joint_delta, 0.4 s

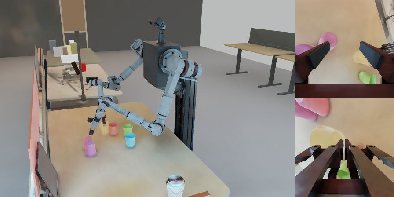R joints 136 -75 -132 -89 55 98 58, 467 -88 109, 2 34 -94, -17 -93 -34, 3. L joints -107 -91 127 -99 -34 80 -14, 572 25 139, 14 -64 -76, -52 -70 49, 71. Torso joints 623. Base. Head 0 50. Camera 807 1665 956, -34 -87 -34, -93 37 0

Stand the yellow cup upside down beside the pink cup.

R429552574509612389396497 L563505418469397455508501 B500500500 E500499
